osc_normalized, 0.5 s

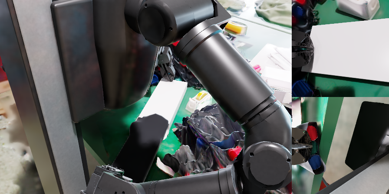R -70 -123 34, 53 41 -74, -45 88 16, 0. L 455 153 53, 33 -18 -93, -43 85 -32, 0. Camera -402 -561 716, 57 59 -57, 72 -70 0

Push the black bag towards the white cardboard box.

[-0.025, 0.003, 0.014, 0.000, 0.000, 0.000, 1.00, 0.000, 0.000, 0.000, 0.000, 0.000, 0.000, 1.00]
